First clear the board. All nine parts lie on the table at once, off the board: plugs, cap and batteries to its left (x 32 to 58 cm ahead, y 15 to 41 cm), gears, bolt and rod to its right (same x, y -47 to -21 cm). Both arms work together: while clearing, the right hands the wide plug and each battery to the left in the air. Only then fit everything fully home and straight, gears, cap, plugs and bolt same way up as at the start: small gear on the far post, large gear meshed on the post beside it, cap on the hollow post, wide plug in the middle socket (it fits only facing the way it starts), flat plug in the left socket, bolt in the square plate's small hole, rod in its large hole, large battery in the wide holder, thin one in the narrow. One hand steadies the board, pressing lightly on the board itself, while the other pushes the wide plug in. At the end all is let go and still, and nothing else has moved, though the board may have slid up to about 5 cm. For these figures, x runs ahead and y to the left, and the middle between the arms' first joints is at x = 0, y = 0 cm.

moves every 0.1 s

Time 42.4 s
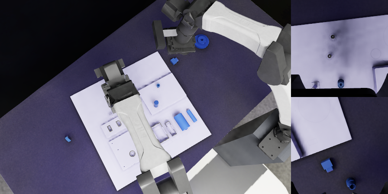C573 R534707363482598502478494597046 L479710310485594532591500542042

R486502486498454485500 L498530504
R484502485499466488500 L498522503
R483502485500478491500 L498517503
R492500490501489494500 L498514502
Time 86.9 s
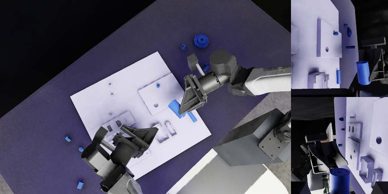C573 R526691297413522456519598511029 L507698286548533581529407521062

R498476498500496509490 L546443546510492477500
R500484498500497505490 L528445532512494485500
R500487498500498504490 L507450518513496493500
R499488499500498504490 L494459508513498498500
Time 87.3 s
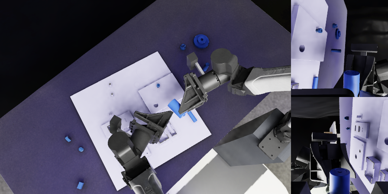C573 R526689297413519455516598511029 L518692295547525584512403522062

R499489500501499504490 L495468501511500501500
R499491500501499503490 L499474497509502502500
R499493500 L500477495508503502500
R500496500 L501481495507504502500
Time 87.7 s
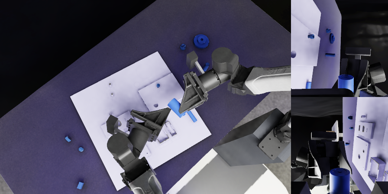C573 R525686297413517454513599511029 L516686297544520588511402516062

R500498500 L503488495505505502500
L504496496502504500500
L504499497501503500500
L502499499
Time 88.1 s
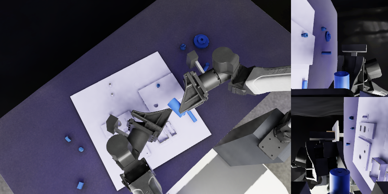C573 R525686297413516454512599511029 L517684296547517586511402513062

hold
hold
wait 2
L504502510
L509504519
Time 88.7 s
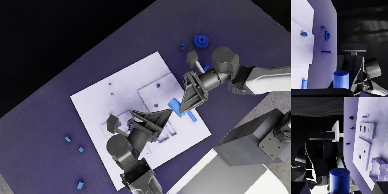C573 R525686297413516454512599511029 L517684296548517586512401512062

L511506525
L511508528
L507509524498497499500
L503507521498496499500
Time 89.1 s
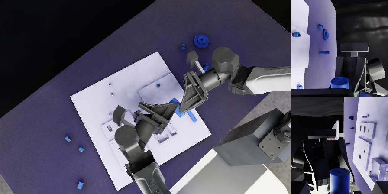C573 R525686297413516454512599511029 L522685302550517585513402511062

L500506517499496499500
L499505515499496499500
L499506511498497499500
L499506509498497499500
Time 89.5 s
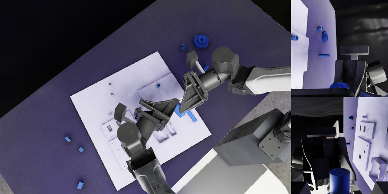C573 R525686297413517454513599511029 L522685304549516586514402511062

L499506508498498498460
L499506507498498498460
L499506507497498498460
R500503499 L500503506498499499470
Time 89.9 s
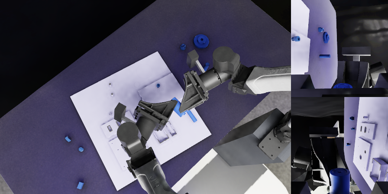C573 R525685297413516454512599512029 L522686305548517586514402511030

R500503499 L500503505498499499471
R500503498 L500503505498498499471
R500503499 L500502503
R500503498 L500502502
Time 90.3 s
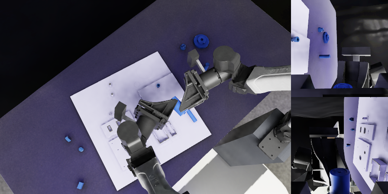C573 R526685298412516455512599511029 L522686305548517586513402512030

R500503498 L500502502
R500503498 L500502501
R500503498 L500502501
R500503498 L500502501
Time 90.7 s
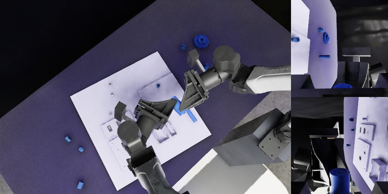C573 R525685298412516455513599511029 L522686306548517586513402512030

R500503498
R500502498
R501502497
R501502497
R501502497500499500531
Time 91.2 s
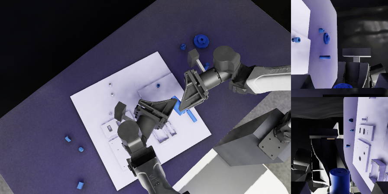C573 R525685298412517456513599511029 L522686306547517587513402513030

R501502497500499500531
R501502497500499500530
R501501500500499500509 L499500497
R515499509 L498500496
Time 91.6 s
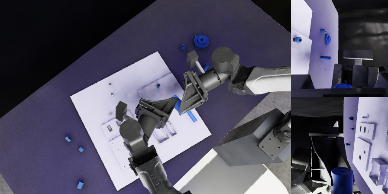C573 R525685297413517454512598512059 L522687307545519587512402515030

R529497516 L498499496
R534501515505501492500 L488499484500502502490
R531502510511502485500 L477498472498502504490
R523506500518501475500 L455503465489501513490
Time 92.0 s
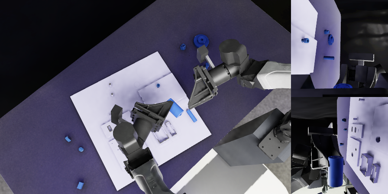C573 R533686302413526457520596517058 L516688303544522587513403519030

R516513498522502468500 L442504462483502522490
R515523497524505461500 L436507462477504528490
R519532495525506457500 L437517456471505530490
R522534498527508455500 L439531448464504529490
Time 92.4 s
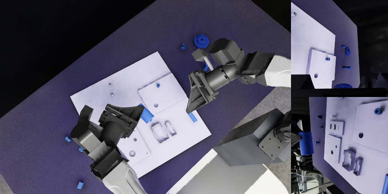C573 R534690298427560467548579538058 L492684298532545583538413532030

R523530503529509456500 L436541444459503529490
R521527508530510457484 L437545442458502528490
R521527511531511458484 L437541442459502528490
R522527512531512458494 L434534445461502529490
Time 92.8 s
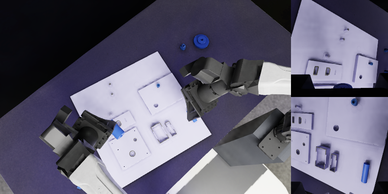C573 R537697295457590490572541555040 L469693286513578562559444558030

R523523513531512458507 L428528448462502531490
R522524511525511469500 L424524450463501532490
R522526509518510480500 L421522451464500532490
R520517510511509490500 L420522451472500523490
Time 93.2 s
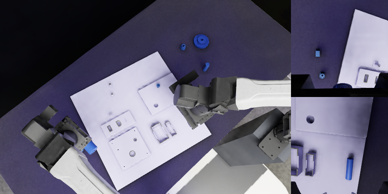C573 R542705294485598511581506558042 L446699275487593534570484570029

R513509510507508495500 L419521453481500515490
R504502509505506498500 L438532462488501508490
R501500507504504500500 L461541471492502505490
R501500506503504500500 L486539486495504502490
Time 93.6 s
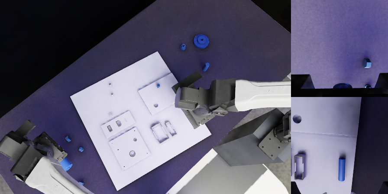C573 R544707295488598515583501556042 L428709262479595521568498573029

R501500505502504500500 L496534500498505502490
R500500504501503500500 L496525505500504503490
R500500502 L495519506500503503490
R501500502 L495514506501503503490
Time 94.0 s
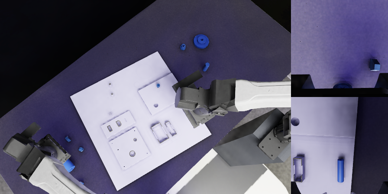C573 R544707296488598517584501554042 L427715262480596521569499572029

L496512504500502503490
L498510503500502502490
L499509502
L500507502
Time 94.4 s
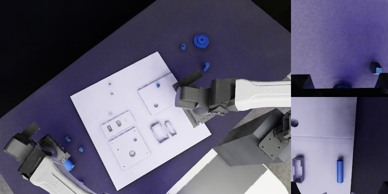C573 R544707296489598517585501553042 L427716263478595521569499572029

L500508502
L501508501
L501508501
L501506501
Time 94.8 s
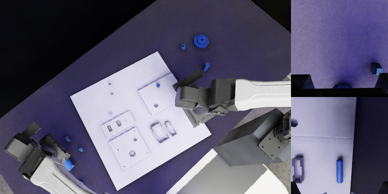C573 R544707296489598517585501553042 L426717263478595521570500572029

L501505501
L501505501
L501505501
L501505501
R498509502 L501505501
R497519504 L501505501
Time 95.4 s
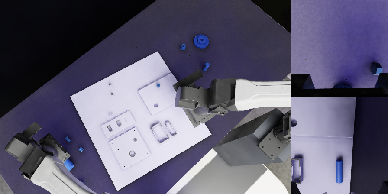C573 R544708296489598517585500553042 L426717263478595521570500571029

R496526505 L501505501
R493528505 L501505501
R490523504 L501505501
R488517504501498504500 L501505501
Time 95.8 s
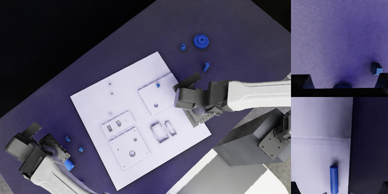C573 R546715298492598517585498552042 L426717263478595521570500571029

R488512503501498504500 L501505501
R489509502501499503500 L501505501
R491506502 L501505501
R493505501 L501505501
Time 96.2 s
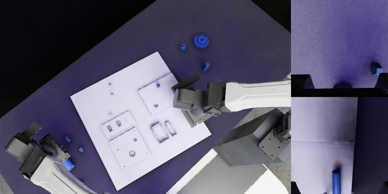C573 R544717298490598517585499553042 L426717263478595521570500571029

R494503501 L501505501
R494503501 L501505501
R495503501 L501505501
R495503501 L501505501
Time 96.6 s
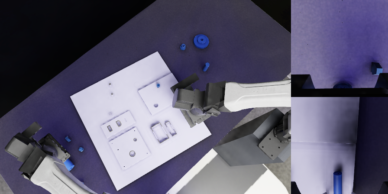C573 R544718298490598517585500553042 L426717263478595521570500571029

R496501501 L501505501
R498500500 L501505501
L501505501
L501505501
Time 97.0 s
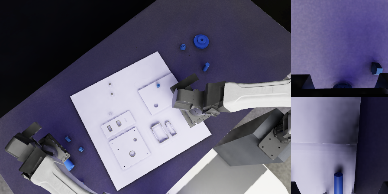C573 R543718298489598517585500553042 L426717263478595521570500571029

R498499500500499501460 L501505501500501500530
R498499500500499501460 L501505501500501500530
R499500500500499500472 L501505501500501500529
R500500500500500500489 L500502501500500500508
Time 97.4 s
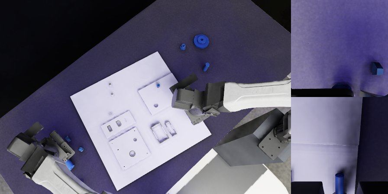C573 R543718298488598517585501553011 L427719263479595521571500571060

R500500500500500500489 L499488501
R500500500500500500489 L499477500
R501481500 L500467500
R501462500 L500458500
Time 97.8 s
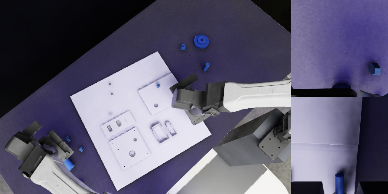C573 R543718298489598517585500553011 L427717263478595521571500571059

R498444500 L501455499
R494432500 L504454497
R496445499492498512490 L521456501504500494500
R501463497484497520490 L538459506508501488500
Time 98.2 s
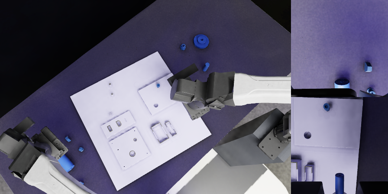C573 R538701299481597515584508554011 L426706264479595523571499570059

R505478495477495525490 L562464514516502479500
R497484493473493530490 L579463523523502474500
R484483489472491536490 L589463528527501470484
R477479487472490540490 L591464532530501468484
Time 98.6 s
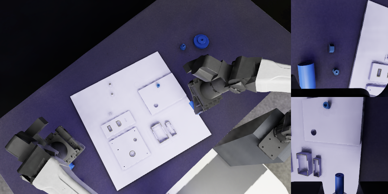C573 R541700301459591492579540547011 L447701269503592539569470566042

R475475487473489543490 L589465535531500468495
R474471488474489544490 L586465536532500468506
R474468489474489545490 L583462538533499469500
R475466490474489546490 L579459540534499470500
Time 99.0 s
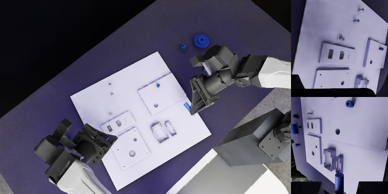C573 R536698299431565468555576534011 L476699277531574560552434554043

R477466491474490545490 L576458541535499471500
R480468493473490544490 L574456541535499471500
R477462494480491534490 L572455540536499471500
R473454497489493526490 L569453540536500471500
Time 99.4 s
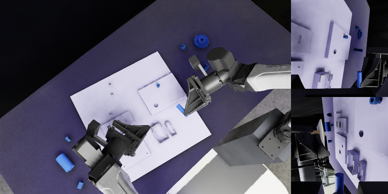C573 R530696298417530454528595513011 L503697286548544576527410536043

R479455499496494520490 L553452536530500479500
R487465498499496513490 L543451532525500487500
R494478497499496508490 L530454523520500493500
R498487497498497504490 L515457515515500497500
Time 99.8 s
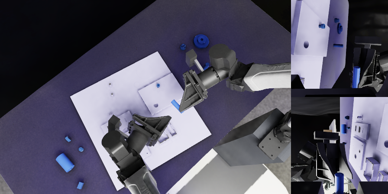C573 R526688299414520452515598513011 L517694293553526580513403523043

R499490497498497502490 L497463510511498500500
R499492497498497502490 L492472505508497500500
R499494497 L494479502505498500500
R499495498 L495483500504499500500
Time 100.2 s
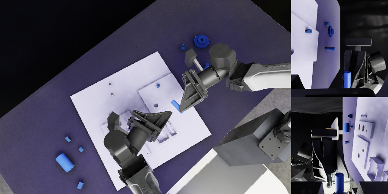C573 R526686298415517450513598511011 L517687296552519583513402515043

R500498499 L496487499
L498491499
L500496500
hold
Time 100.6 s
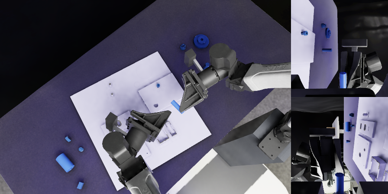C573 R526686298415516449512599511011 L516685295551518584513402513043

hold
hold
hold
hold
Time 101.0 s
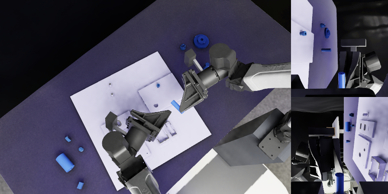C573 R526686298415516449512599511011 L516684296552517584513402512043

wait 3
L506503509
L511505518
L513506524
L513508527
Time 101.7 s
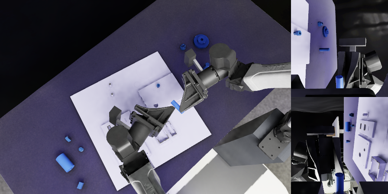C573 R526686298415516449512599511011 L520684299554517582513402511043

L508508523499496499500
L504507521499495499500
L501506516499495500500
L500505513499496500500
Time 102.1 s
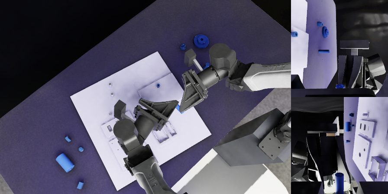C573 R526686298415516449512599511011 L522685304554517583513402512043

L498505509500497500500
L498506507499497500500
L499507506499497500460
L499506505499497500460
